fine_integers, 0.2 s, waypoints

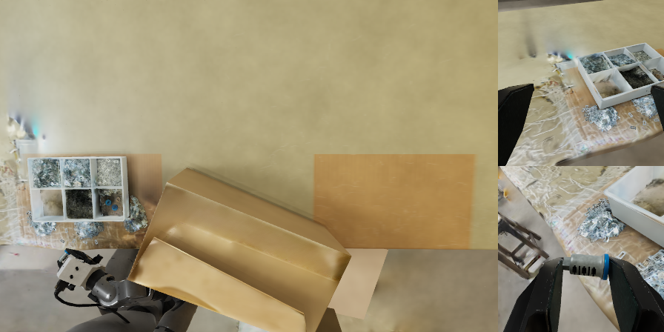R 200 98 74, 36 86 -37, 79 -49 -36, 29. L 164 278 227, 89 -36 -28, -36 -93 2, 82. Camera 523 -384 950, -11 4 -99, 0 -100 -4
20042,9808,7421,-19436,-7950,-10042,2908,16396,27792,22702,22976,-4188,17261,8178

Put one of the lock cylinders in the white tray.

23880,15137,7955,-21198,-8621,-10573,0,16399,27782,22712,22974,-4199,17264,8180
